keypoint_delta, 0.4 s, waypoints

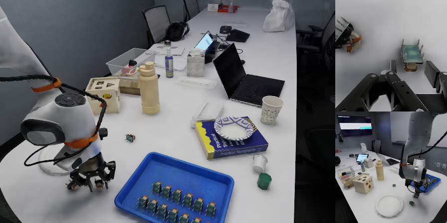R -252 618 473, 0 100 0, 97 0 23, 46. Camera 641, -2 56 83, 100 4 0

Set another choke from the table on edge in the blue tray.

R501502498537500507458500488
